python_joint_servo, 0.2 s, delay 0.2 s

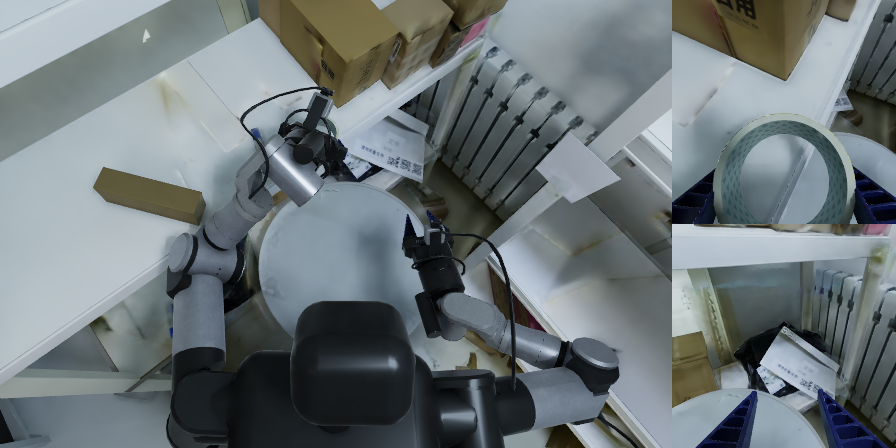R joints -19 -71 50 -136 32 53 3, 442 -210 388, 95 18 -24, 18 -98 0, 50. L joints -80 29 -25 -88 35 95 65, 582 34 553, 71 -19 -68, -37 -92 -13, 87. Camera 48 -12 1430, 34 1 -94, 0 -100 -1
right.servo_j([-0.327, -1.243, 0.867, -2.368, 0.553, 0.930, 0.049])
right.gripper.move(0.050)
left.servo_j([-1.400, 0.500, -0.435, -1.535, 0.610, 1.652, 1.141])
left.gripper.move(0.087)

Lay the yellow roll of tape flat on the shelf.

left.servo_j([-1.461, 0.557, -0.454, -1.329, 0.698, 1.572, 1.224])
left.gripper.move(0.046)
